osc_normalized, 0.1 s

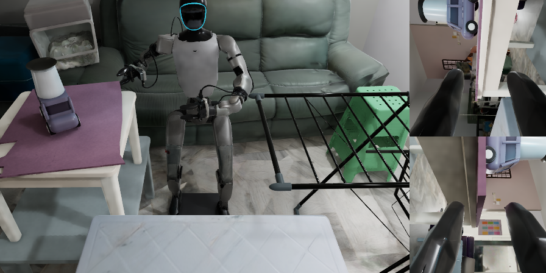R 26 -357 888, 88 -47 0, -1 -1 100, 38. L 291 -49 887, 18 -98 1, -1 -1 -100, 41. Camera 1391 22 1651, -78 1 -63, 1 100 1

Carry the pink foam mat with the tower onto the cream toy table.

[0.000, -0.001, -0.003, 0.000, 0.000, 0.000, 0.02, 0.000, 0.000, 0.000, 0.000, 0.000, 0.000, -0.08]
